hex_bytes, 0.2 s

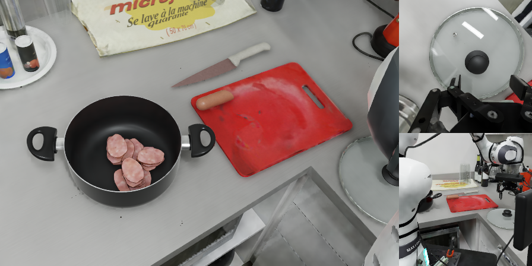R 543 733 499, 0 100 1, -97 0 25, 80. Camera 857, 9 81 57, 99 -10 0

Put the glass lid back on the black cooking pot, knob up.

7F87E28037F68087EF157
